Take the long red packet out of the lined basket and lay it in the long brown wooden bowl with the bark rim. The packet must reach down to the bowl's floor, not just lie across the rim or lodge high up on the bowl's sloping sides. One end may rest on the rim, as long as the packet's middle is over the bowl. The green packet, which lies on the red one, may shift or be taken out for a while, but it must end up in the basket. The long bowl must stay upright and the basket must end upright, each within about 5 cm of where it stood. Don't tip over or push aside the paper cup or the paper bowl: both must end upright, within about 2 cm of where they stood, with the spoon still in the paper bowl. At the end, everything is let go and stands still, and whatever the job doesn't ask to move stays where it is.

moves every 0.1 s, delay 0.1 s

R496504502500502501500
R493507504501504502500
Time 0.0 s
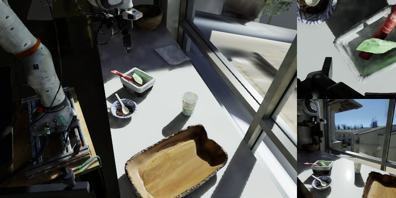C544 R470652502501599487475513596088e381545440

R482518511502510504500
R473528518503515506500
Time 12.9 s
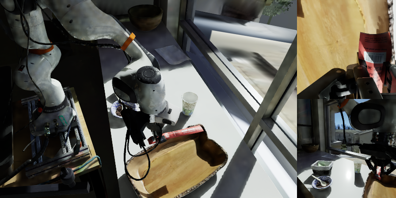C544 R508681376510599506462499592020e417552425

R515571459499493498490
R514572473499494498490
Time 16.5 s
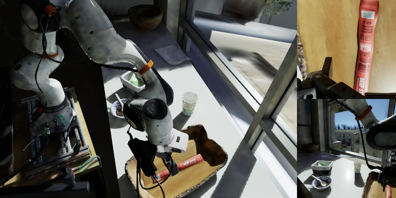C544 R516690361514599505454502589088e429560418

R487479506501502503500
R488495504500502504500
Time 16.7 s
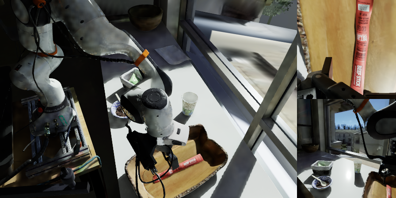C544 R515685362515599506454502589088e426558419

R489502503500502505500
R491503502500502504500
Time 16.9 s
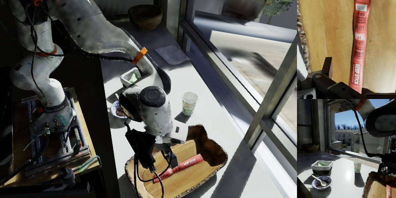C544 R514684362515599506454501589088e425557419

R492501501500502504500
R494500501500501503500
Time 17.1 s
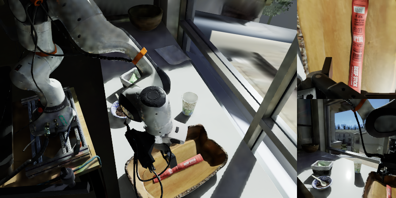C544 R514684363514599506455501589088e425557420

R497499500
hold
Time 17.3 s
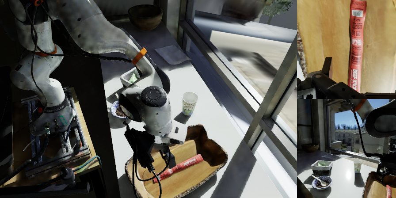C544 R512685363512599506456500590088e425557420

hold
R501498500
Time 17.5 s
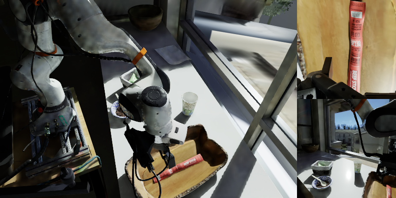C544 R512685363511599506456500590088e425557420

R501498500
hold
hold
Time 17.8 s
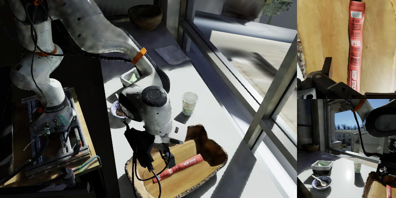C544 R512685363511599506456500590088e425557420

hold
hold
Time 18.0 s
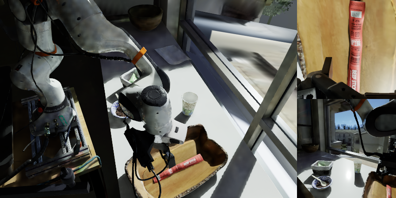C544 R512684363512599506456500590088e425557420

hold
hold
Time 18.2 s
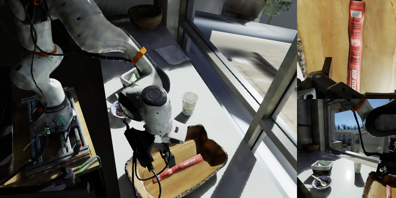C544 R512684363512599506456500590088e425557420

hold
hold
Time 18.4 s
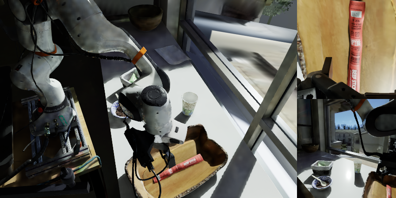C544 R512684363512599506456500590088e425557420

hold
hold
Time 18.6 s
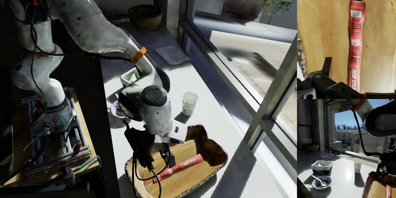C544 R512684363512599506456500590088e425557420

hold
hold
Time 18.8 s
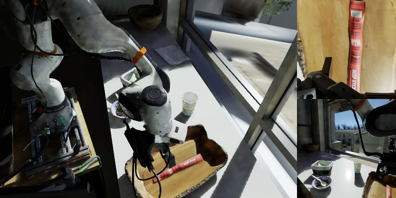C544 R512684363512599506456500590088e425557420

hold
hold
